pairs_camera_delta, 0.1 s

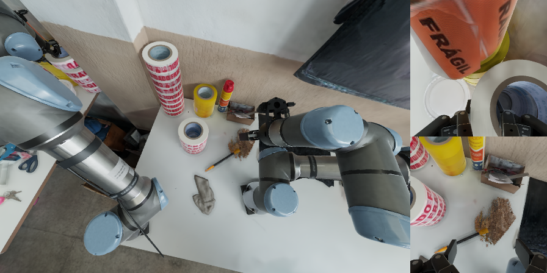R 191 -4 537, -12 5 99, 99 -11 12, 87. L -748 -378 656, -36 6 93, 72 -62 31, 38. Camera 751, 7 -38 -92

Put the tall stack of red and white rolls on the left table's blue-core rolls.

R: position x=+0 y=+0 z=+0 grip=-1 | L: position x=-3 y=+6 z=+13 grip=-38
